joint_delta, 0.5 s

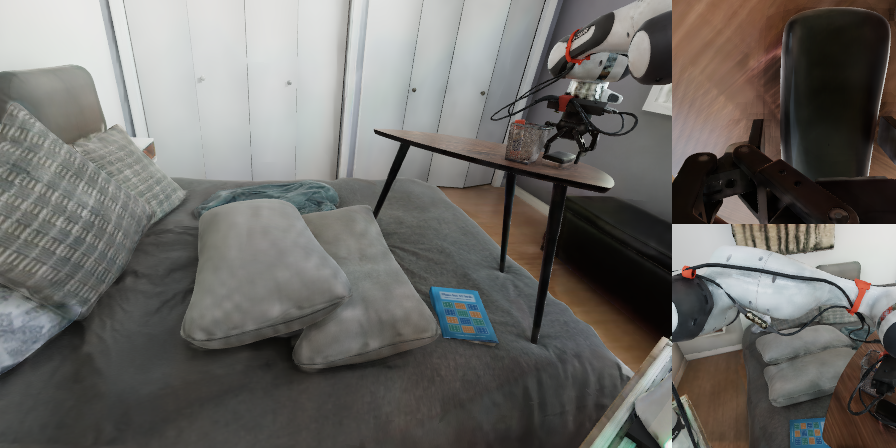R joints -29 41 -27 -70 19 105 28, 501 -529 -16, -1 5 -100, 99 14 0, 82. Camera 66 637 239, 71 -54 -45, -58 -81 6

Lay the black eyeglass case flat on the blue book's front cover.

R496509501512507496499441
